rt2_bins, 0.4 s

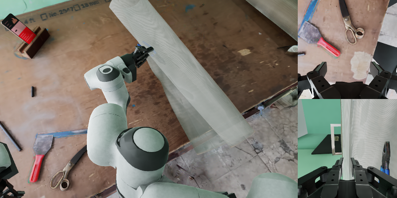R 742 -260 139, 32 -94 -7, -3 6 -100, 16. L 316 311 197, -1 0 -100, -93 -35 1, 85. Camera 167 -65 812, 43 -15 -89, -30 -95 1

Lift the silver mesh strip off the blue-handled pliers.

0 129 122 149 148 133 128 255 128 128 128 128 128 128 1
